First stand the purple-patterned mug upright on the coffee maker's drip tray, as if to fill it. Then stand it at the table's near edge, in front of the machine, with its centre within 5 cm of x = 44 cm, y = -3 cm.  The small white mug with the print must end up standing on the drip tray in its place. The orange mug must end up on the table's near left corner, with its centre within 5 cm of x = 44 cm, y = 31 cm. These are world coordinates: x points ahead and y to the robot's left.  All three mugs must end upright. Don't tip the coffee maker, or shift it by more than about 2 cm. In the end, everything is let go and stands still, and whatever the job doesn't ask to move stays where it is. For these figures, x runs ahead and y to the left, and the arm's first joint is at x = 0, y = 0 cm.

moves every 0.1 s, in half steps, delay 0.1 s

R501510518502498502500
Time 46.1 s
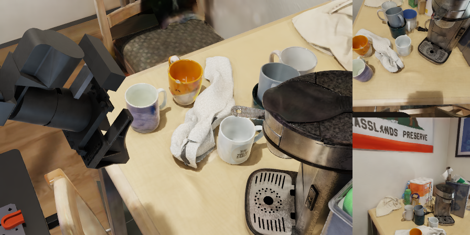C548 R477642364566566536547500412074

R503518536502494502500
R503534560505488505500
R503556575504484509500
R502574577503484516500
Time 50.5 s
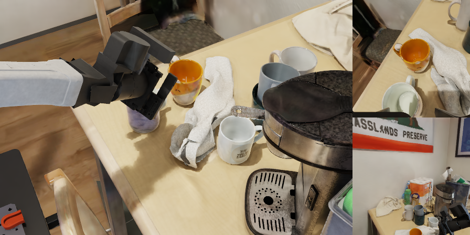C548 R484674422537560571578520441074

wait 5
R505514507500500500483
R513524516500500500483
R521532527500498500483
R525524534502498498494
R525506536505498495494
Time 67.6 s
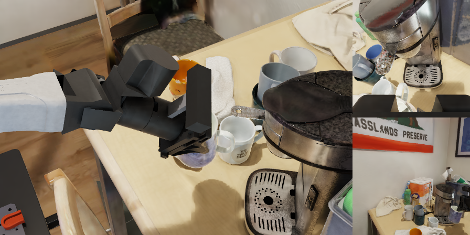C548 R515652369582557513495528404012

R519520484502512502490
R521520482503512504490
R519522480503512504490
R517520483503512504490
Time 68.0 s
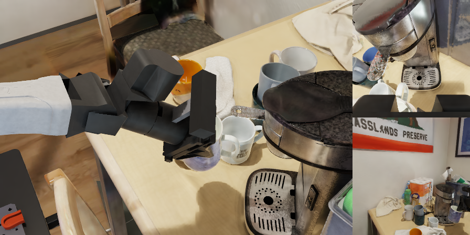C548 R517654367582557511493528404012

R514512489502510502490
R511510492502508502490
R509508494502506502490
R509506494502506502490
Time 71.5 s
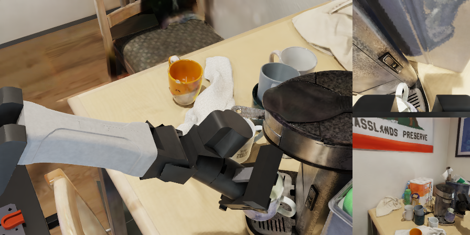C548 R542677354581557487463532413012

R502518510
R500518510
R499514508
R497510507
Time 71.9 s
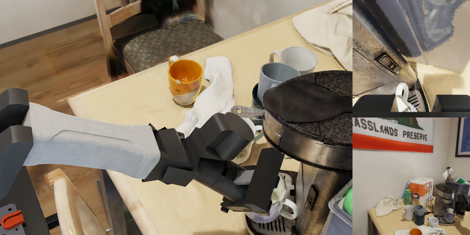C548 R543679354581556485462533414012

R497504507
R497504507
R497504507
R497504507
R497504507
R497504507
R497504507
R499504504
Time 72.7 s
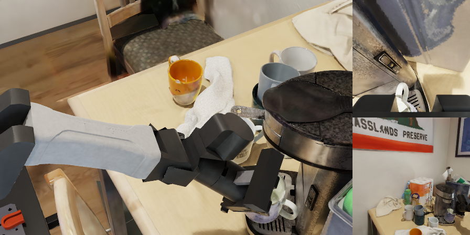C548 R543679354581556485462533414012

hold
hold
hold
R502498502504498499514
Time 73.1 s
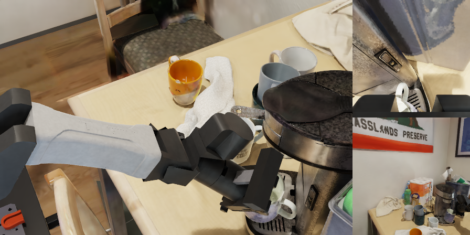C548 R543680355581557485462532413012

R507496507508498497500
R512494508511498494507
R505506503510498498491
R498516498507498503521
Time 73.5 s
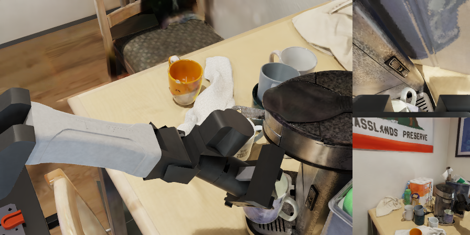C548 R546676357584552489464540416019

R496520499505498503520
R491526497503498506508
R489528496501498508500
R487532494500496510500
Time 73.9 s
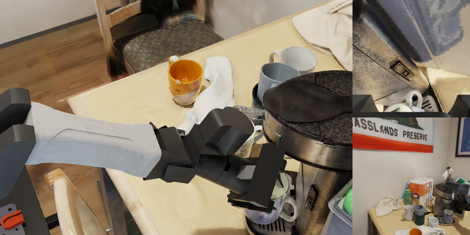C548 R547675358586550489464544417039

R487534494498496511500
R487534494498496511500
R486532492498496511500
R486532490496498511500
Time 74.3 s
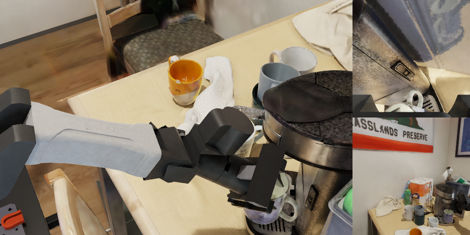C548 R547675358586551490465544417039

R488528492496498509500
R491524494497500507500
R491522496
R493518497
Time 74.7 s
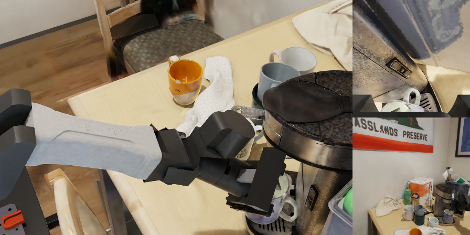C548 R546677357585553490464543417039

R497510496
hold
hold
hold
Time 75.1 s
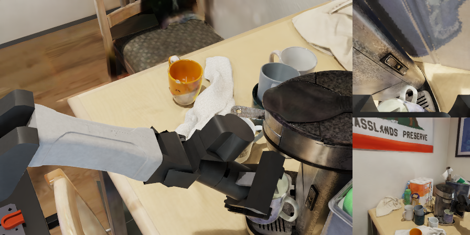C548 R546679357584554490463542417039

R500498500500500500477
R500498500500500500477
R500498500500500498490
hold
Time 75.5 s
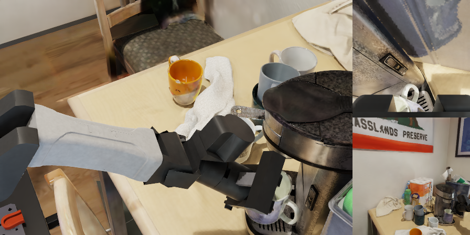C548 R546679357584554490464541416016

hold
hold
hold
R500498500500500500483
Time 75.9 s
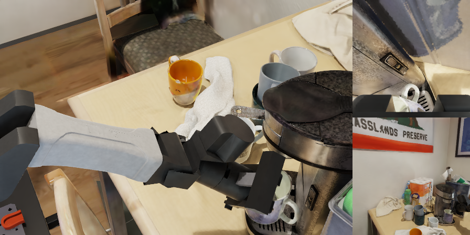C548 R546679357584554491464541416017

R500498500500500500483
R500498500500500500486
R500498500500500500486
R500498500500500500486
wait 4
R495480493
R489464486498500500490
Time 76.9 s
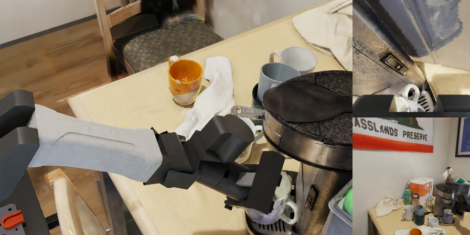C548 R546679357584554491464541416014

R475434476498498500490
R465406474498496498487
R455390490497494494490
R457374508498492488492
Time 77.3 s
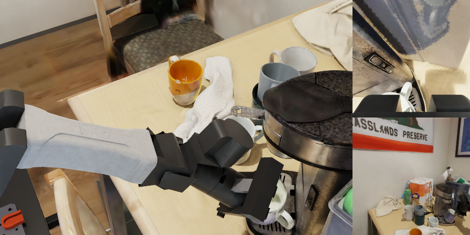C548 R539679351578561486459533415008

R449372520497490484492
R440372529497490482492
R455384531498490480492
R452406529497492482492
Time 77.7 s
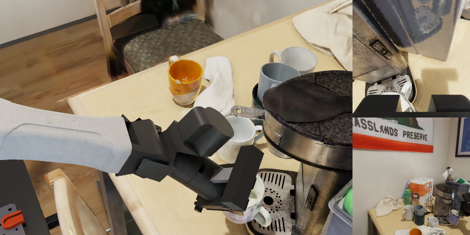C548 R529674352576563487462527412008

R445428522495492485492
R440438517494494487492
R437442522494492487492
R439440521493492485492
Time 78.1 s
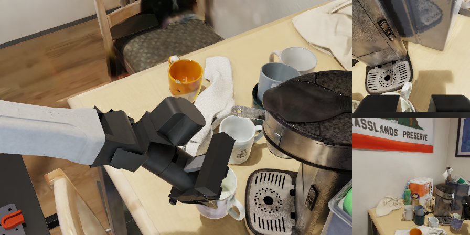C548 R518675354575565487466521408008

R435444522493492485492
R462438517497496482492
R468452516499496484492
R468464514499498484492
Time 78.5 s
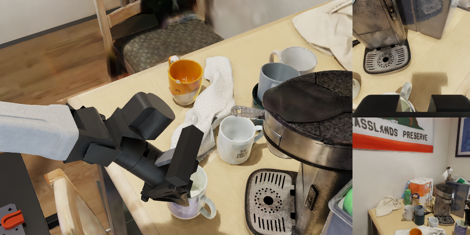C548 R506678357573567487471514406008

R470466514499498484492
R481470518501498484492
R495468517505500481492
R503460514507500480492
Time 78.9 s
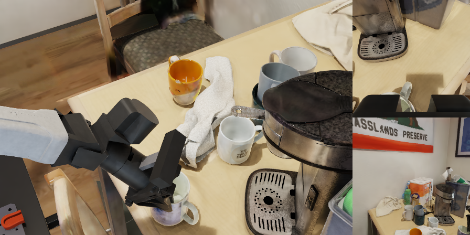C548 R498684357572568486473509404008

R506460513507502480492
R509464515509502482492
R509472515507500484492
R506478513508500488492
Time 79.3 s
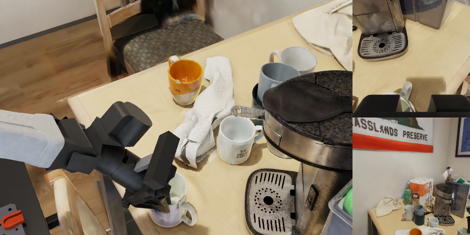C548 R498685358574565486473510404008

R504480511506500491492
R502486512507500493492
R502492512505500493492
R500498512505500495492
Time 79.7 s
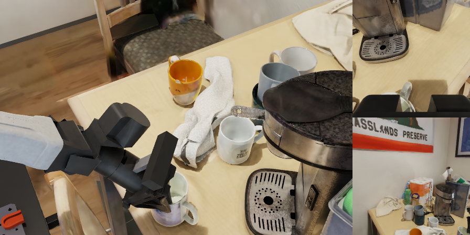C548 R498685358576563486473511404008

R500502510505500495492
R498502511
R497502509
R496502509
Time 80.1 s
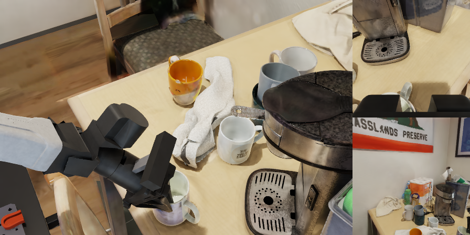C548 R499685358578562487473513405008

R496502509
R496502509
R496502509
R496502509
R496502509
R496502509
R496502509
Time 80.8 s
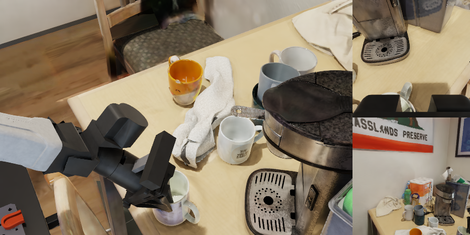C548 R499685358578561486473513405008

R496502509
R496502509
R497502509
R496500509504498501514
R496498509504498501512
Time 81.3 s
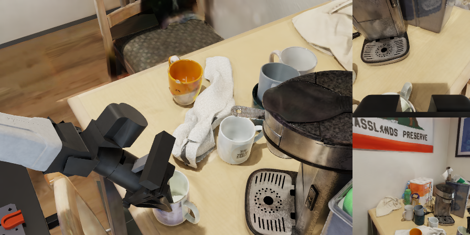C548 R499685358578561486473513405008

R497498507502498502533
R501494504500498500518
R502492502498496500511
R504488501
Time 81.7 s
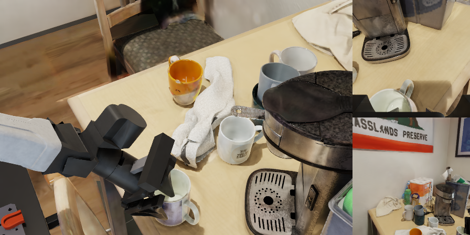C548 R498686359577562487473515405043

R504488501
R506486501
R508486501
R508466497
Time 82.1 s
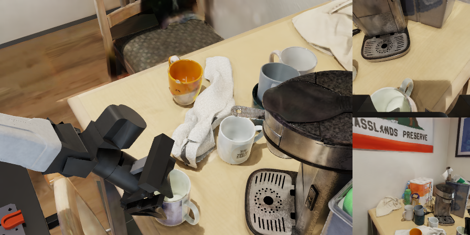C548 R497686359577563488473514405042

R505446493
R507420495
R514396497504500491500
R526386509508500486500
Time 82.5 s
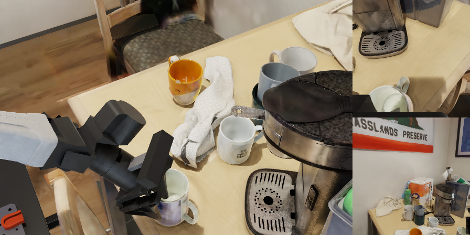C548 R495681358574566486474509404042

R531388517508500486500
R545406533506502487508
R554420549504502487508
R549444544504504489500
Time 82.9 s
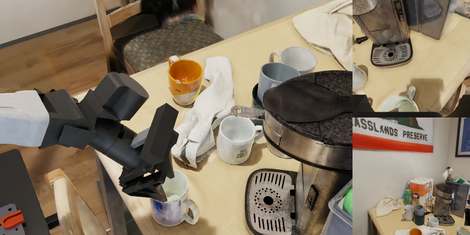C548 R499668361576564488475512404048

R544478551499506492513
R545498555495508495513
R551498566492508491506
R553502568494510489508
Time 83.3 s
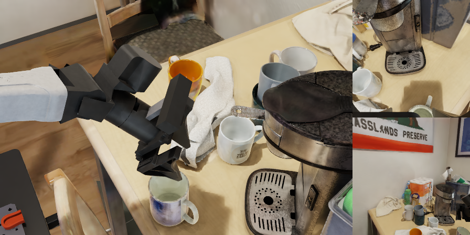C548 R506664371578562489477512403064

R554506563494512487510
R556512561492512487500
R544510541492512489500
R544512541494510489500
